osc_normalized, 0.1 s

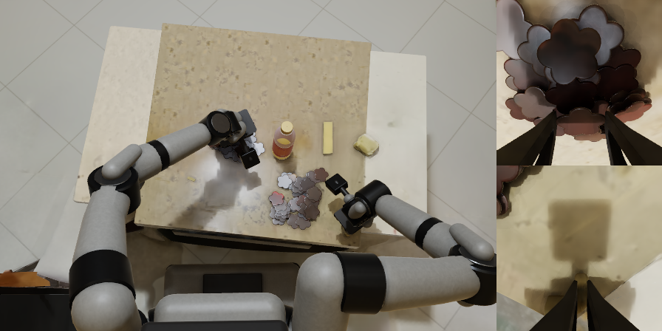R 259 -320 20, 0 -1 -100, 55 -84 0, 8. L 500 -10 36, 20 10 -97, -44 90 0, 41. Camera 33 -37 1234, 30 -1 -95, -2 -100 1

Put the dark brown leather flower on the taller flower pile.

[0.000, 0.000, 0.000, 0.000, 0.000, 0.000, 0.94, 0.001, 0.000, -0.017, 0.000, 0.000, 0.000, 0.25]
